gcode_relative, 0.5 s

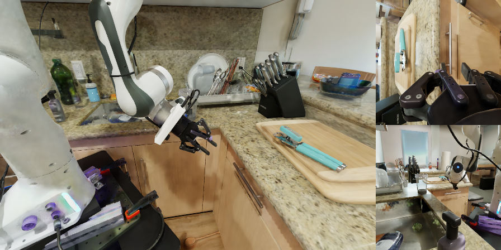R 410 -193 189, 40 -73 -55, -49 34 -80, 38. Camera 42 -457 512, 62 64 -46, 71 -70 0

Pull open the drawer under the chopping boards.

G91 G1 X-0.1 Y0.3 Z0.7 A0.1 B-0.4 C0.0 S37.2
